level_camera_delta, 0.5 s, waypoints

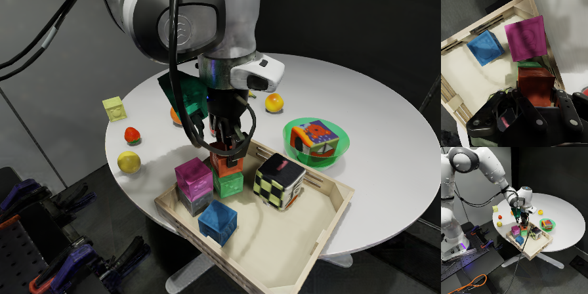R 4 352 375, -1 100 -1, -39 0 92, 48. Camera 461, -2 66 75, 100 2 0

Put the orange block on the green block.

R502516500500500499460
